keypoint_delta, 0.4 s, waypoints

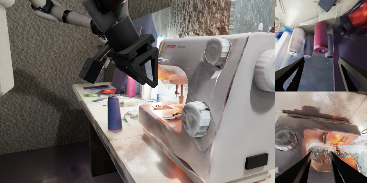R 22 65 438, 47 84 27, -49 -1 87, 39. L -65 97 1096, 40 86 32, -61 -1 79, 75. Camera 256, 0 20 98, 100 0 0

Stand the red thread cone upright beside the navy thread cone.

R500500500503500496498500504 L527560518495500504501501497
